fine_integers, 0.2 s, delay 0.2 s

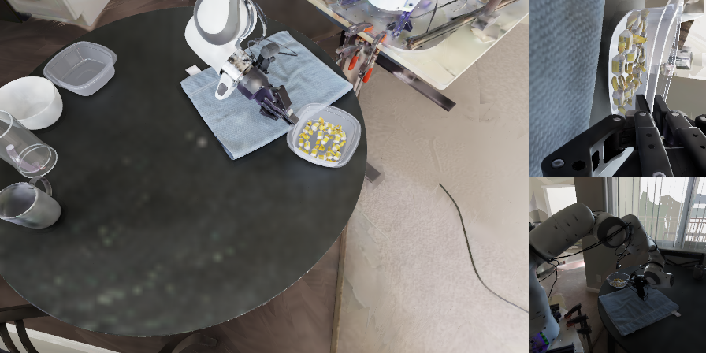R 597 152 61, -20 89 -41, -10 40 91, 12. Camera 973 466 695, -30 -34 -89, -75 66 0
59731,15208,6137,2873,-25292,-16433,1151

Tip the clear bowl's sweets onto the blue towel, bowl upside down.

58716,14121,15136,2873,-25181,-16438,0
